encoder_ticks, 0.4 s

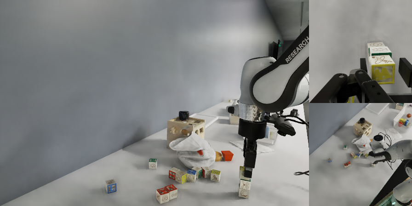R joints -11 -12 6 -157 2 147 -32, 388 -33 88, -1 0 -100, -44 90 1, 48. Camera 141 588 413, 73 -65 -19, -66 -75 2
1927,1917,2117,259,2071,3716,1688,48

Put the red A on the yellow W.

1935,1848,2117,261,2077,3646,1680,58
